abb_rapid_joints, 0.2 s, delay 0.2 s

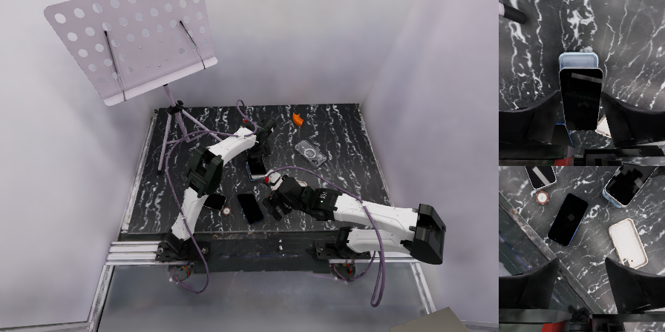R joints 63 62 40 -23 9 8, 153 -55 128, 45 55 -71, 77 -63 0, 85. L joints -39 132 113 -56 -20 -49, 400 22 60, 39 11 -91, 23 -97 -2, 71. Camera -180 25 960, 51 2 -86, 0 -100 -2
T_ROB_R: MoveAbsJ [62.7,61.8,39.6,-22.8,8.6,8.3], vmax, fine, tool0;
T_ROB_R: g_MoveTo 84.7;
T_ROB_L: MoveAbsJ [-39.1,131.5,112.6,-55.7,-19.5,-49.3], vmax, fine, tool0;
T_ROB_L: g_MoveTo 71.5;

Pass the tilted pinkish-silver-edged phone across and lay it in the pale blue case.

T_ROB_R: MoveAbsJ [62.7,61.9,39.6,-22.8,8.6,8.3], vmax, fine, tool0;
T_ROB_R: g_MoveTo 85.2;
T_ROB_L: MoveAbsJ [-37.8,133.0,112.4,-53.6,-19.1,-48.0], vmax, fine, tool0;
T_ROB_L: g_MoveTo 54.7;
